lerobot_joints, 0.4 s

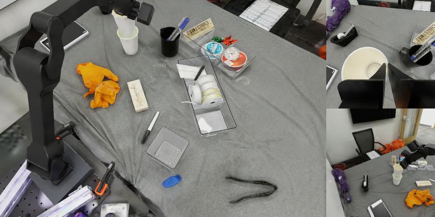R joints 16 125 115 -41 -5 3, 546 174 213, 59 25 -77, 29 -95 -9, 3. Camera 115 -331 725, 35 29 -89, 64 -77 0
{"j1.pos": 16.2, "j2.pos": 124.6, "j3.pos": 114.7, "j4.pos": -40.6, "j5.pos": -4.6, "j6.pos": 3.0, "grip.pos": 3}

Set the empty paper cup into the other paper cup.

{"j1.pos": 16.0, "j2.pos": 126.2, "j3.pos": 100.4, "j4.pos": -24.5, "j5.pos": -4.9, "j6.pos": 2.7, "grip.pos": 1}
